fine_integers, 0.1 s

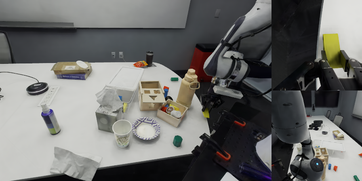R 294 -229 55, 0 25 -97, 78 60 16, 30. Camera 172 513 609, 57 -59 -57, -71 -71 3
29393,-22909,5480,-13090,-27135,-3513,2950

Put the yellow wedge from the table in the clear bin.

28134,-18657,9652,-11867,-28845,-4344,0
